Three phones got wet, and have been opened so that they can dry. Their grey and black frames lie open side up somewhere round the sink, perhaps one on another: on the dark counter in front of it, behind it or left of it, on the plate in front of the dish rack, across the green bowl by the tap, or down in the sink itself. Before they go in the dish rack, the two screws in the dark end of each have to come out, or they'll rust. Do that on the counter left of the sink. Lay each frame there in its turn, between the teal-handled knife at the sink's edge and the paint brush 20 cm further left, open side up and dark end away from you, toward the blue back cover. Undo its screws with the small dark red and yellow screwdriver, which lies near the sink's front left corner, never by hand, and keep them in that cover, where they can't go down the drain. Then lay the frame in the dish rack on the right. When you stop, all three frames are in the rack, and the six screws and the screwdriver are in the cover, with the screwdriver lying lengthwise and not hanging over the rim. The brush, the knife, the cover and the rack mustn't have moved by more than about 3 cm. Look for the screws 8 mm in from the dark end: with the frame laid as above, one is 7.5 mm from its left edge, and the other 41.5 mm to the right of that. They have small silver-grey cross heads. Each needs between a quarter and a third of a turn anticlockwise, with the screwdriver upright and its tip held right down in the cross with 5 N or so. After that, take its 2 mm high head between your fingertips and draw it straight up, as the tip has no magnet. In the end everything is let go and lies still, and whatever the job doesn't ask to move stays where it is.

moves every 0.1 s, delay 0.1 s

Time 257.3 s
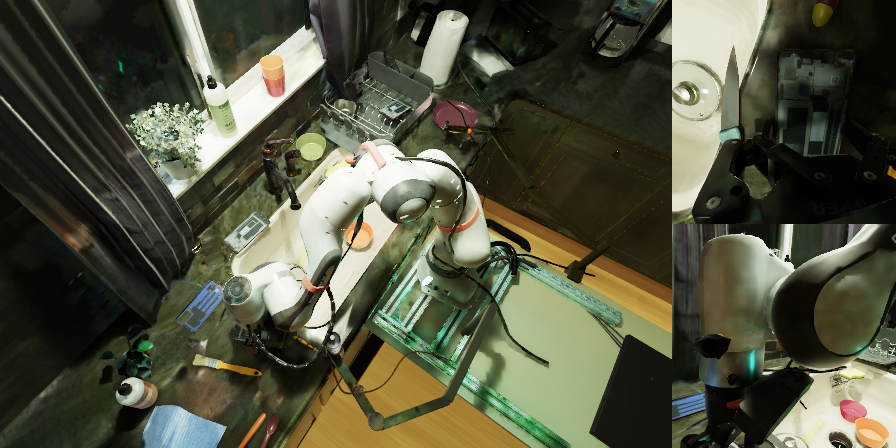C559 R442799331501600500481500402088e530669379

hold
R502499501
R503499501
R503499501
R503499501
R503499501
R502499500
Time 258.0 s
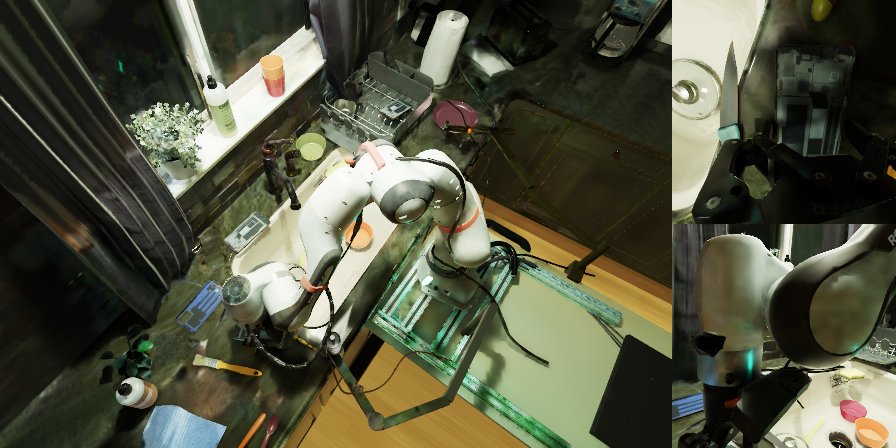C559 R442799331501600500480500402088e530669379

hold
hold
hold
hold
R501499500500500501467
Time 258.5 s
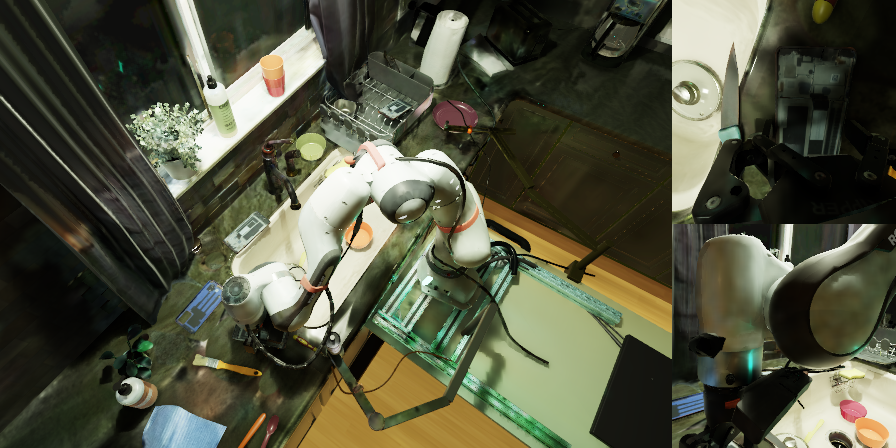C559 R442799331501600500480500402088e530669379

R500499500500500501467
R500499500500500500469
R501501502500500500477
R501501502500500500477
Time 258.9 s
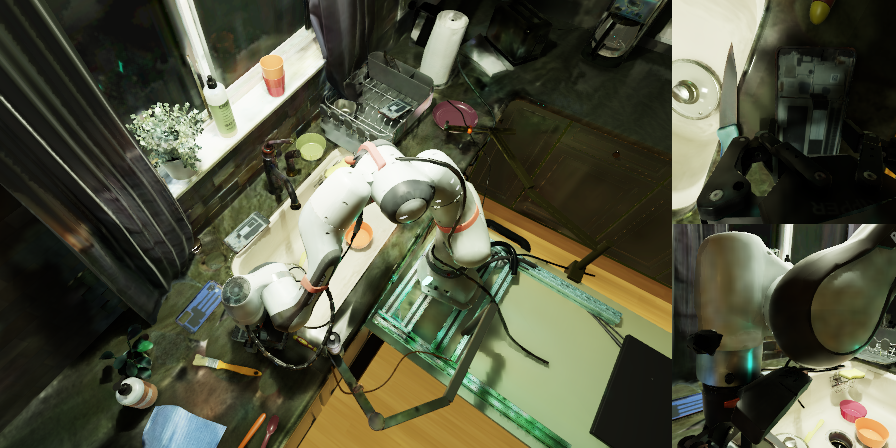C559 R442799331501600500481500402078e530669379

R501501502500500500477
R501501502
R501501502
R501501502
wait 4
R501476501
R502452502
R514440514499505501490
R528434524498509501490
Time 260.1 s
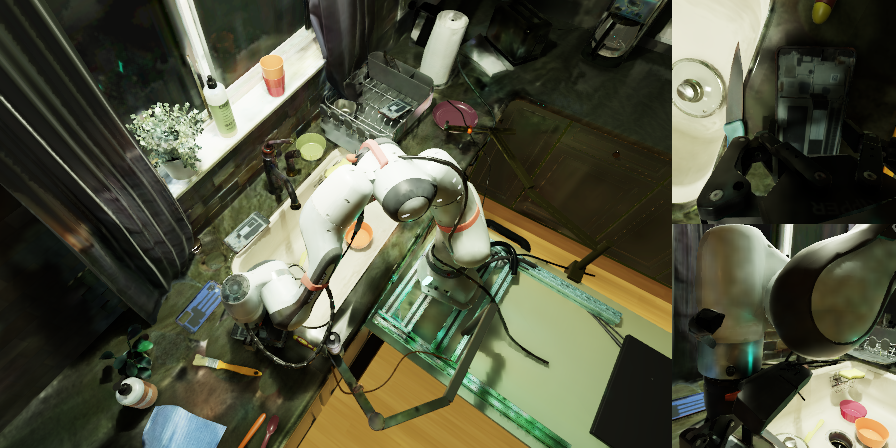C559 R441792333500600501480501402078e534665380

R540447531498511500490
R547462535498512499490
R547474534498512499490
R546479531497512500490
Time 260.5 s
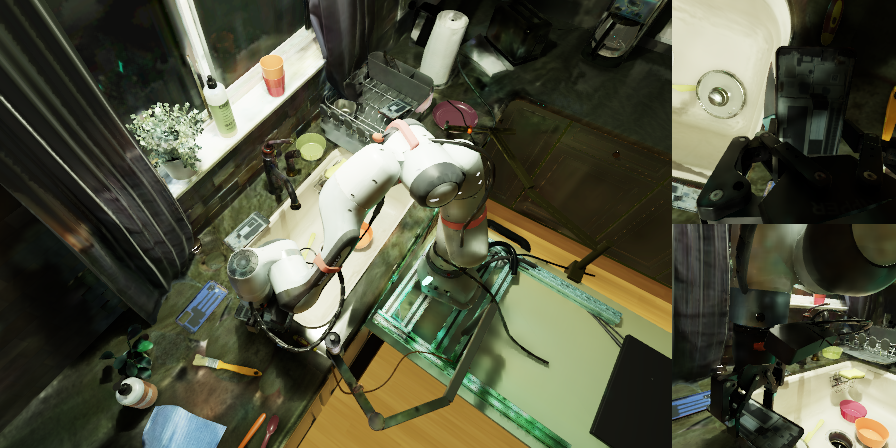C559 R450779343499600501469500405078e547656382

R543480529496512501490
R540480527496512502490
R538479528496511503490
R537478528496511503490
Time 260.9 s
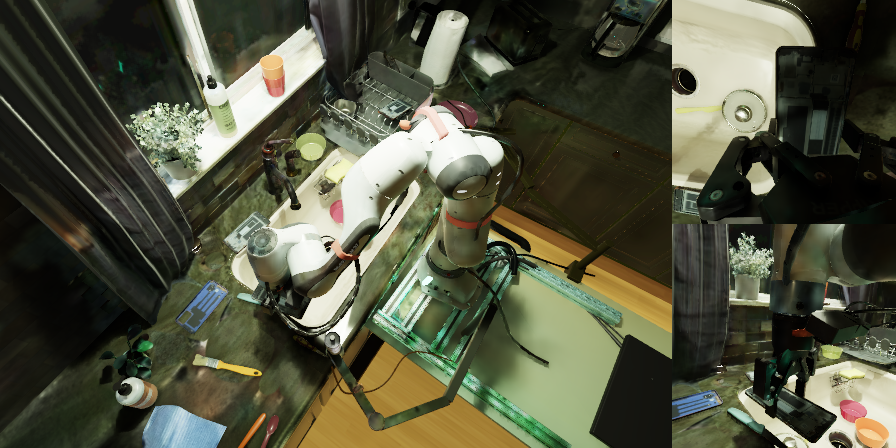C559 R462775353501600499457500410078e560649383

R535478529496511503490
R534477529496511504490
R534477530496511504490
R534478529496511504490
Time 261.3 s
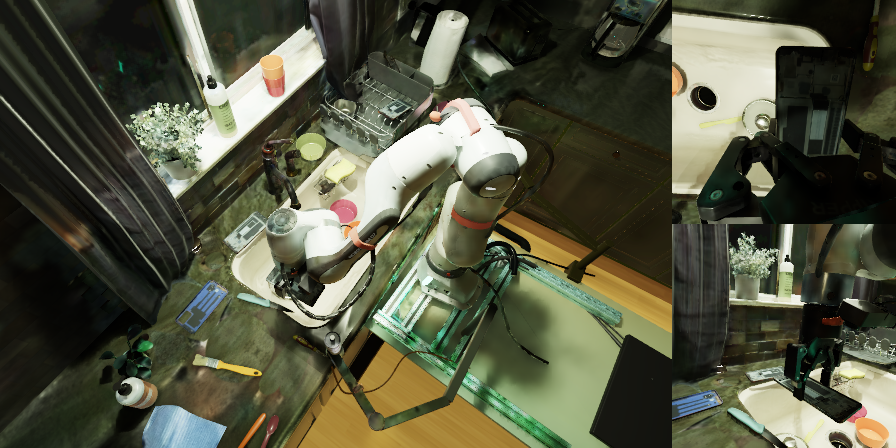C559 R472771362500600498446498416078e574646382

R535477529496511503490
R535477529496511503490
R535477528496510502490
R535477528496510502490
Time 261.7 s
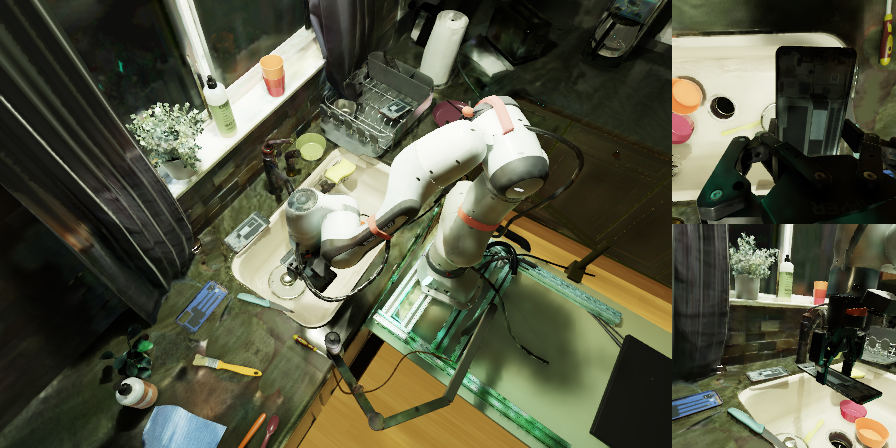C559 R481766373498600496437496423078e588645380

R535477528496510502490
R534478528496510502490
R533478529496511502490
R531479530496511503490
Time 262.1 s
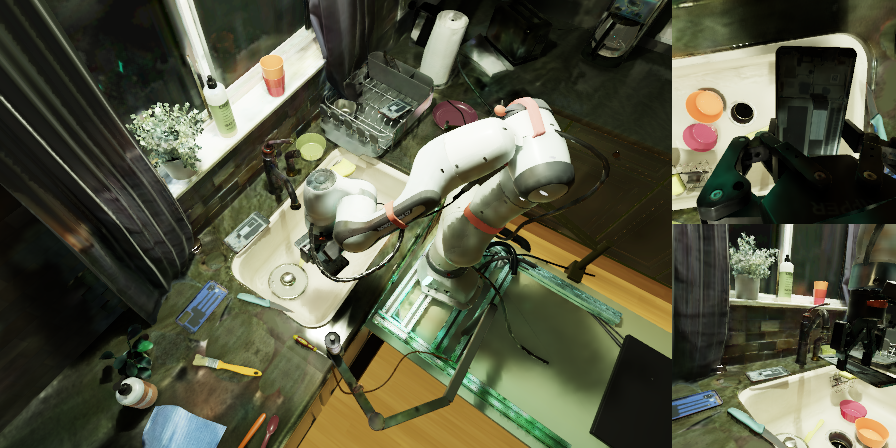C559 R491762383497600496428495431078e601646379

R529480530495511503490
R528481532495511503490
R526482533495511502490
R524483533495511502490
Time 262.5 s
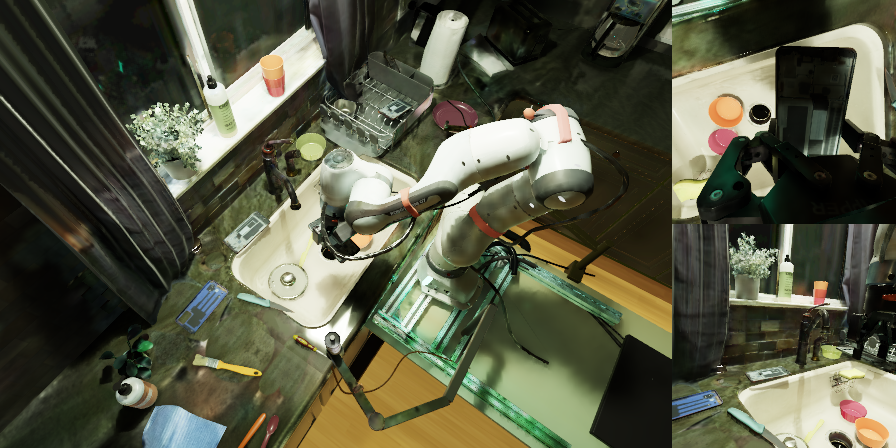C559 R500758394496600494420494441078e612649376

R522484535495510502490
R521485537496510502490
R520487538496510502490
R518488541497510502490
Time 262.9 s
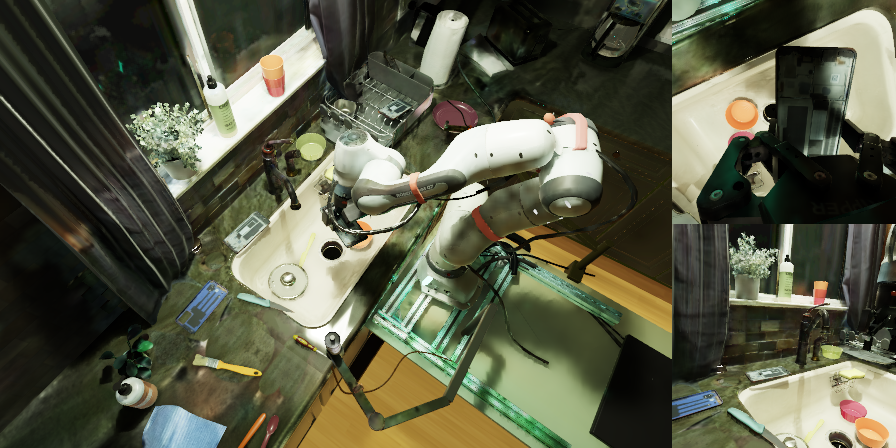C559 R507756406494599491413491452078e617651373

R517489543498510502490
R515490543498509501490
R514490544498509501490
R513491546497509500490
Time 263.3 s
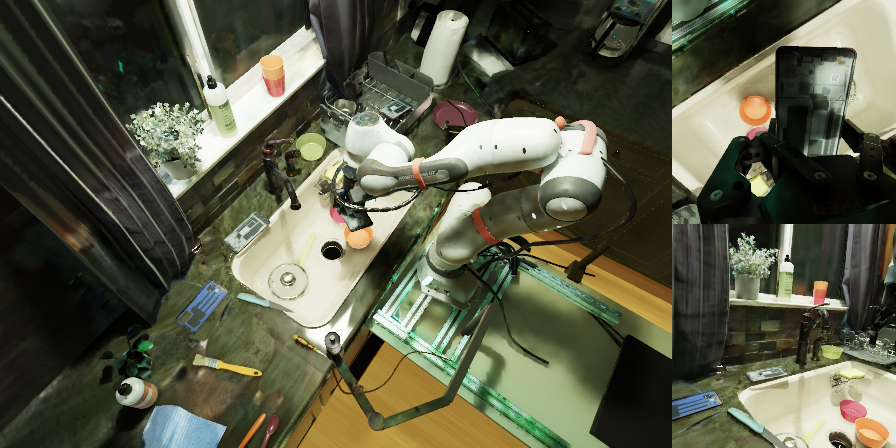C559 R512755418492599490408489463078e618652371

R512490546497509500490
R510490548497509500490
R508490550497509500490
R507490551497509499490
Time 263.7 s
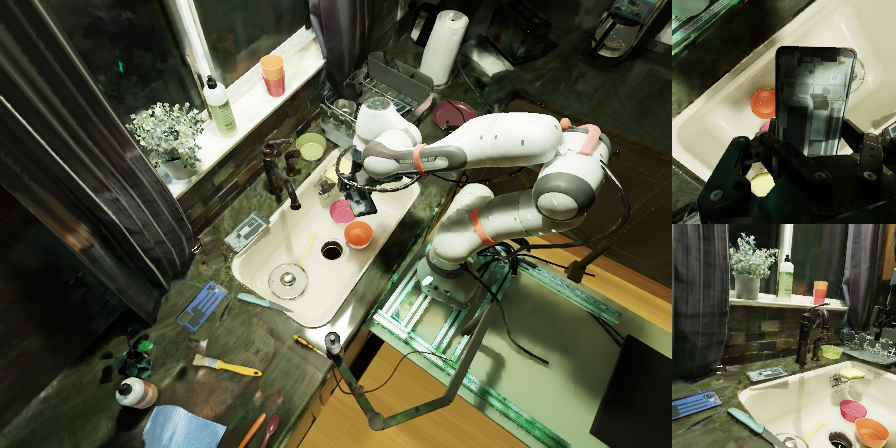C559 R518754431490599489404487474078e616651370

R507491552496509499490
R507491553496509498490
R508492553496509498490
R508492554496509498490
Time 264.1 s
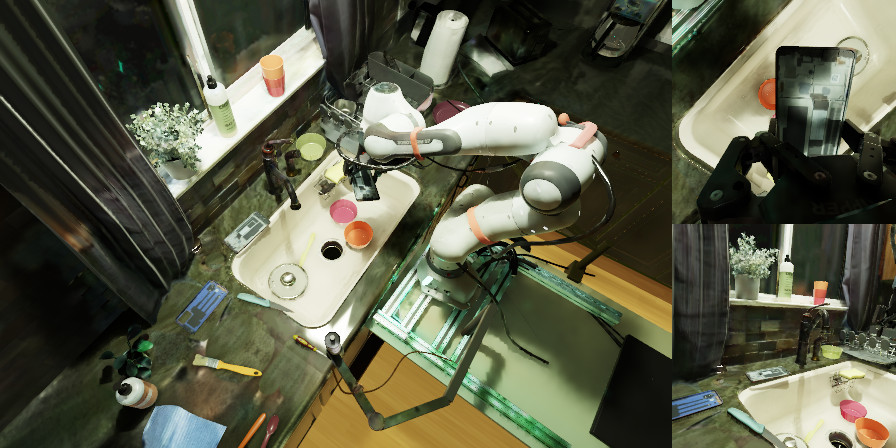C559 R522753444488599488402487485078e611649373

R508492555496509498490
R508492555497509498490
R508492556497509498490
R509493556496510498490
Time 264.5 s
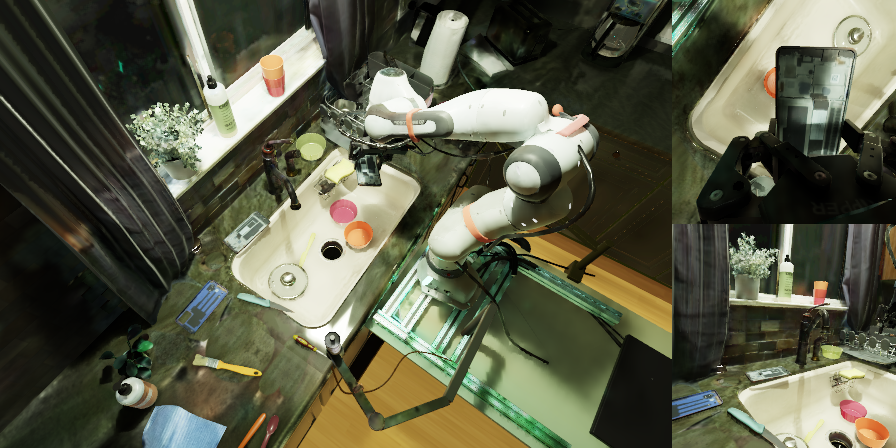C559 R526752458487598487401487497078e605647378

R509493556496509498490
R509493556496509498490
R508493557496509498490
R506494556496509498490
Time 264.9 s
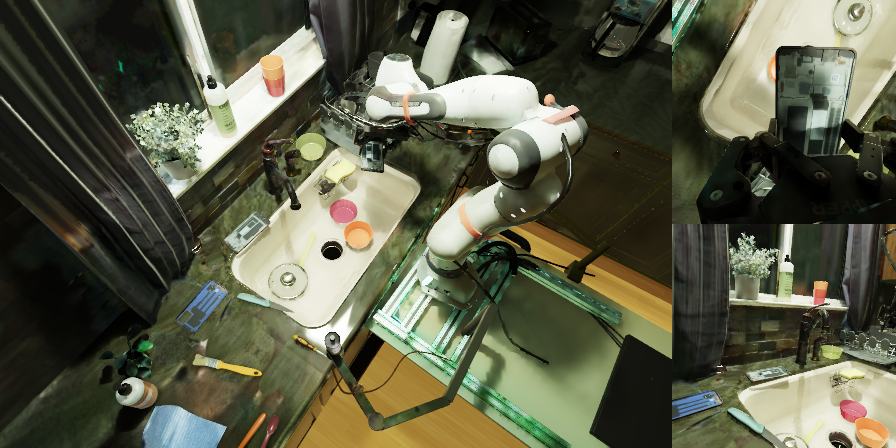C559 R531751471487598486401488509078e599645384

R506494556495510499490
R505494556495510499490
R504494555495511500490
R503494556495511500490
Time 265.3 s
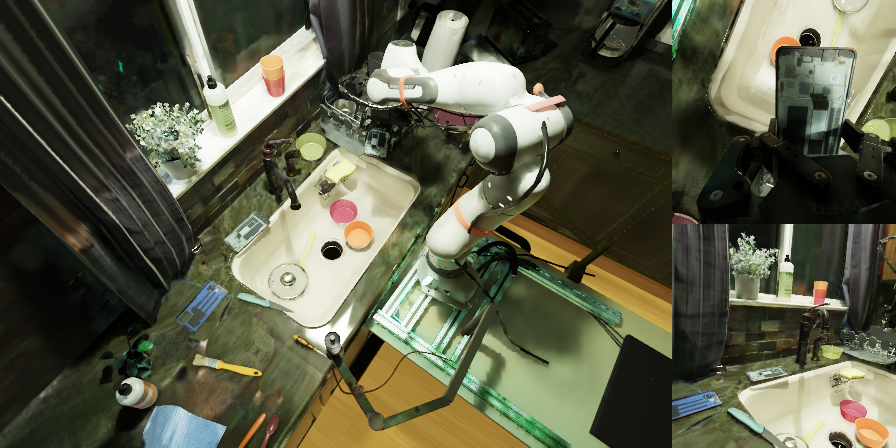C559 R536751485488598485402491520078e592645392

R503494556495511500490
R502494556495510500490
R502495557495510500490
R502495558495511500490
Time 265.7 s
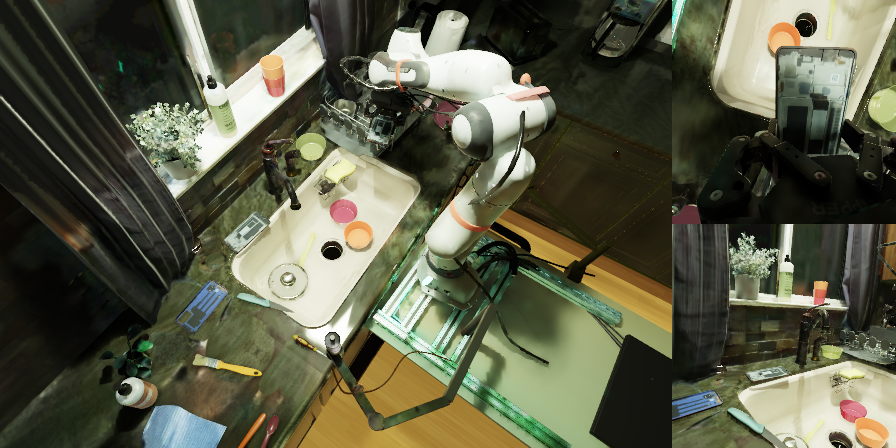C559 R541750499487598483405493531078e585646402

R502495558495511500490
R502495558495511500490
R502496559495511500490
R502496558496511500490
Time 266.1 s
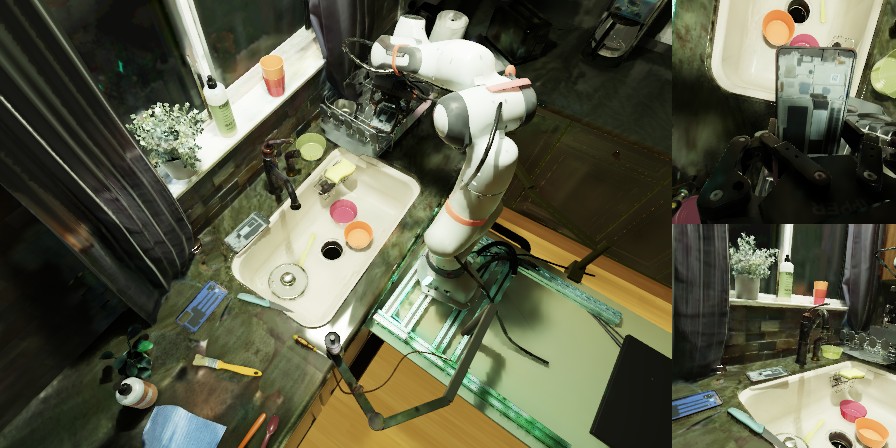C559 R545749512486597481409495541078e579649412

R502496559496511500490
R501496559496511500490
R500497556496511500490
R496498545496508500490
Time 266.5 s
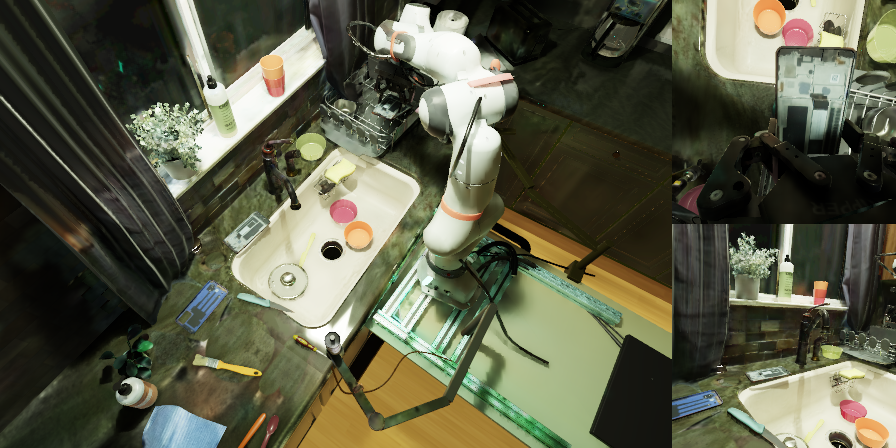C559 R550748526485597480414497552078e574654422

R494498540497507500490
R493498535497506500490
R492497532498505501490
R493497529498505501490
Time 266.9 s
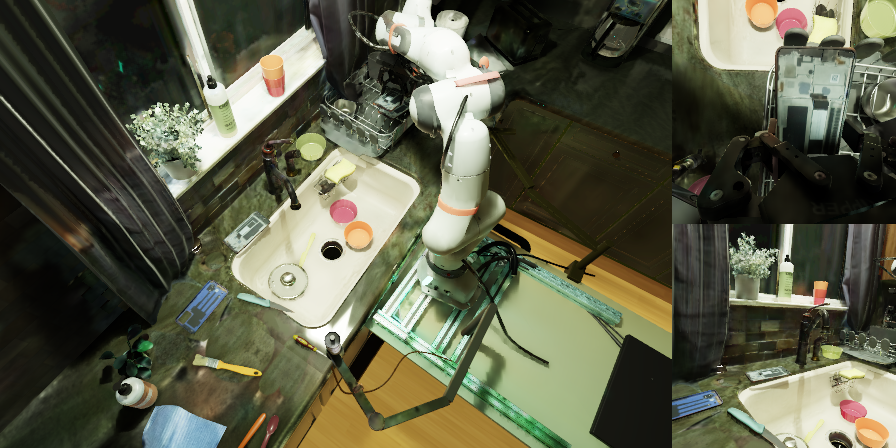C559 R552748534485597479418500557078e571659430

R492497526498504501490
R491498523498503502490
R490498521498503502490
R490498520498503502490
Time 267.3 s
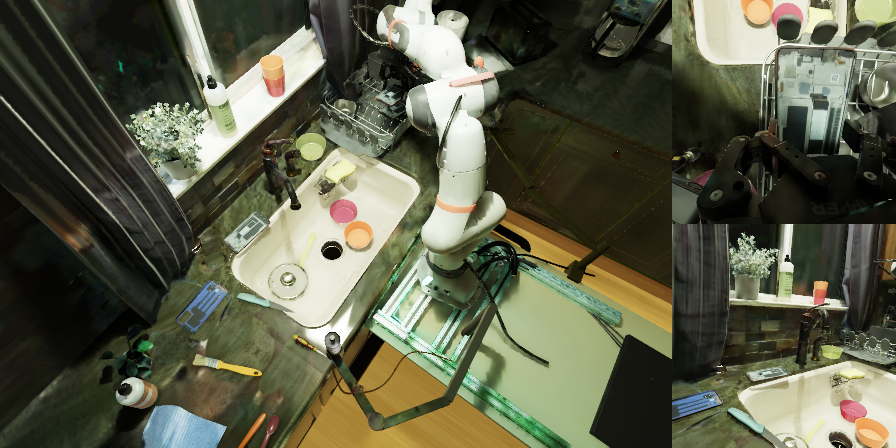C559 R553748539485597479420501560078e570663435

R490498519499503502490
R490499518499502502490
R489499514
R488499511
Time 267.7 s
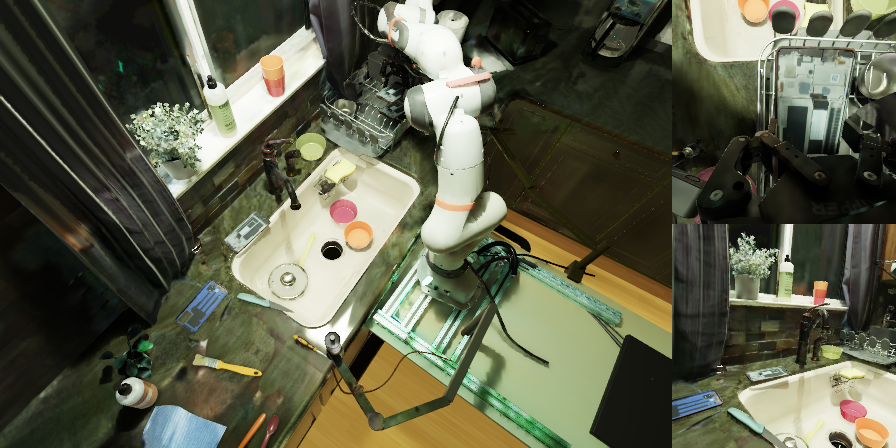C559 R554748542485596478421501562078e570665438

R487499509
R487499508
R487498507
R489499507
